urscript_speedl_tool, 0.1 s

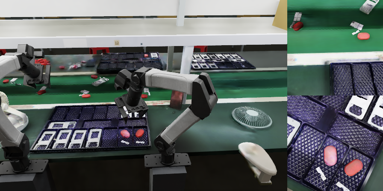R -49 541 759, -22 89 39, 86 -1 51, 73. L -529 460 942, -2 67 74, 100 -1 3, 73. Camera 677, 0 48 88, 100 0 0

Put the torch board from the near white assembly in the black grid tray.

speedl(in_tool([0.000, 0.000, 0.000, 0.00, 0.00, 0.00]), a=5) # right
rq_move(2) # right
speedl(in_tool([0.000, 0.000, 0.000, 0.00, 0.00, 0.00]), a=5) # left
rq_move(3) # left
